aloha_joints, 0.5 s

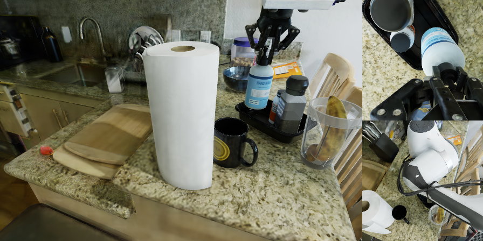R joints 19 3 -17 -103 -2 112 45, 607 19 203, 11 -4 -99, 68 73 4, 27. Camera 270 566 373, 68 -51 -53, -60 -80 -2
[0.338, 0.058, -0.298, -1.791, -0.035, 1.955, 0.788, 0.31]

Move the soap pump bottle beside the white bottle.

[0.344, 0.034, -0.295, -1.819, -0.068, 1.970, 0.823, 0.00]
